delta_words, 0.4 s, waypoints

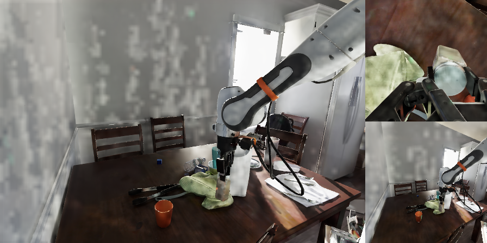R 180 360 643, 3 100 -2, -56 0 -83, 44. Camera 588, 1 22 98, 100 -3 0

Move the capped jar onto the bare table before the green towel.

R right 95 down 89 near 14 tipaway 1 ccw 1 tipleft 1 close 41
